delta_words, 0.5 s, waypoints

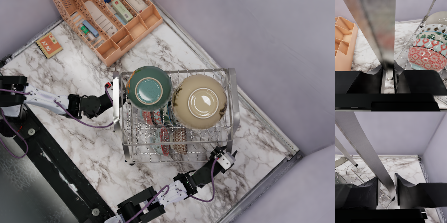R 237 1448 226, 74 6 67, 67 -1 -74, 32. L -157 1450 458, 81 17 56, 57 1 -82, 18. Camera 1592, 0 97 25, 100 0 0

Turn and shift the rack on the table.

R left 26 up 4 near 25 tipnear 1 cw 1 close 11 L right 16 up 5 away 32 tipaway 1 cw 2 tipright 1 close 17
